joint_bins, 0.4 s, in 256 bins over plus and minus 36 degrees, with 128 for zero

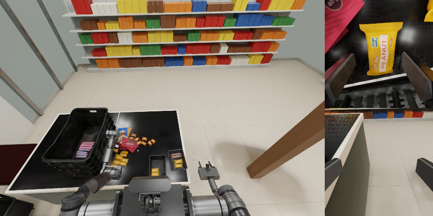R joints 62 -74 -76 -119 28 25 -7, 374 -425 105, 93 -1 -37, -2 -100 -1, 80. L joints -126 -97 93 -70 9 105 101, 584 441 33, 3 9 -100, -97 25 -1, 51. Camera -101 -47 1312, 70 -2 -71, -4 -100 -1

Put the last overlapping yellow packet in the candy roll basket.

128 128 128 128 128 128 128 253 131 131 131 133 125 120 126 164
